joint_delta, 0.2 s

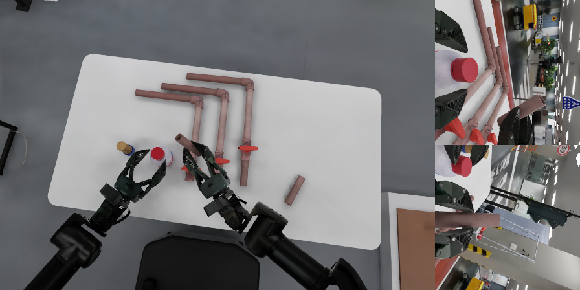R joints -36 -35 76 -93 -21 -14 -23, 508 62 178, 75 66 3, 62 -71 33, 25. L joints 13 41 -20 -107 30 -2 1, 477 175 98, 87 -42 -24, -44 -90 0, 63. Camera 358 -42 964, 20 3 -98, 14 -99 0

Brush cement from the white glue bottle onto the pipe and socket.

R500500500500500500500475 L485493496509499506497495
